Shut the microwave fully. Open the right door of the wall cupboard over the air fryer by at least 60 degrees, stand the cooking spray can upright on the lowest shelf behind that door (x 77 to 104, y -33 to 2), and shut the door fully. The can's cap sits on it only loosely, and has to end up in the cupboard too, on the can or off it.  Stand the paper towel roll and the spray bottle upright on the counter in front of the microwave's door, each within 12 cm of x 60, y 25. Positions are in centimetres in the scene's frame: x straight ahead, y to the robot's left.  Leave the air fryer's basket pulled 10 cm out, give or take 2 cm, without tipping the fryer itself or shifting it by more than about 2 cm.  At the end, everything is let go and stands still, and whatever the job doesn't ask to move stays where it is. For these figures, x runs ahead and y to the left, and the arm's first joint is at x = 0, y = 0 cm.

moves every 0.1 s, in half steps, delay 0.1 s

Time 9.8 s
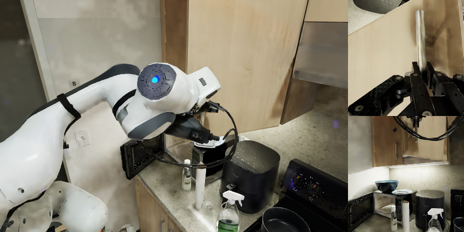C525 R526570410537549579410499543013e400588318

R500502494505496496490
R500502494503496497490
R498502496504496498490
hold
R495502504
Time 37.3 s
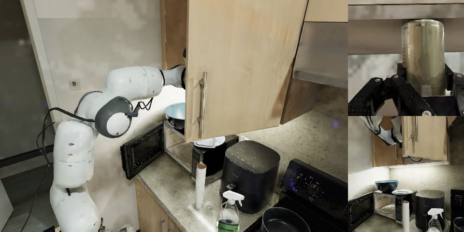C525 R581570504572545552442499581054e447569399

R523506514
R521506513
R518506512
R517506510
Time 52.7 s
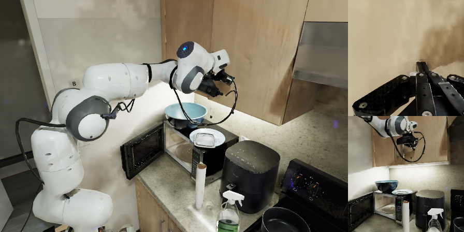C525 R567573491564552557435496576001e435562386

R516482517497502493499
R514482518497502493499
R513484516497502493499
R513486516497500493499
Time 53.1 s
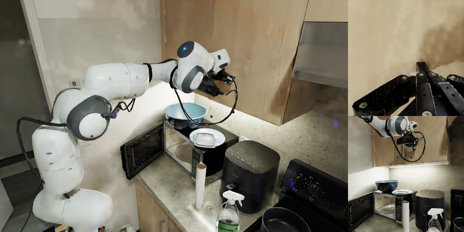C525 R568572492564551557435498576001e435562386

R509490511
R508492510
R509492511
R509492511
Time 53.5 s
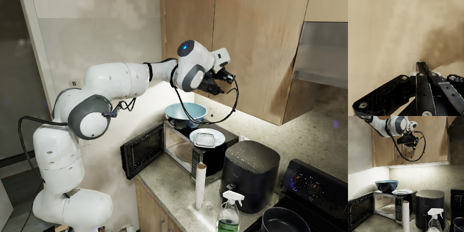C525 R568572492564552557434499575001e436563387

R509492511
R509492511
R509492511
R509492511
R509492511
R509492511
R509492511
R482502499497500499499
R457512485496500502499
R430522473493498505499
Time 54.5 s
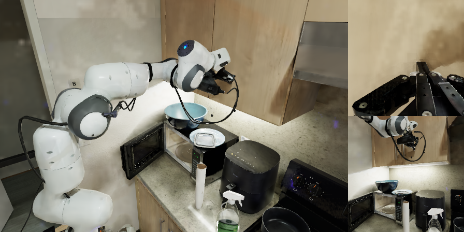C525 R568572492565552555435502576001e435562385

R428522472497496508499
R411528463498494512499
R399534460497492514499
R387542458497492514499
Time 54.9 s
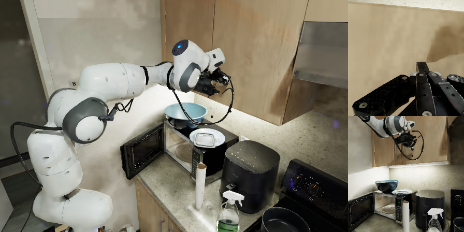C525 R561575489563556554434503575001e433561380

R401534465498492512499
R398538478498492510499
R393544488496490510499
R386552497494490511499
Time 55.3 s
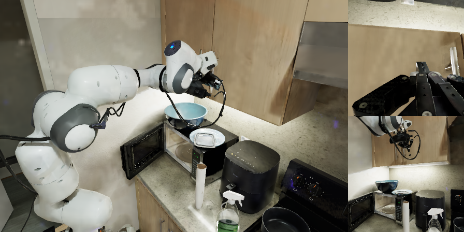C525 R550579487558560555431502572001e430561371

R405544496495492509499
R408544503494492507499
R410546512494492507499
R404552520492490508499
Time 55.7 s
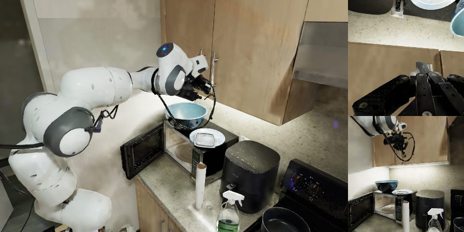C525 R539585489553565555427502568001e428561367

R419542514494494507499
R420542516493494505499
R416542517493492505499
R408546523492490506499
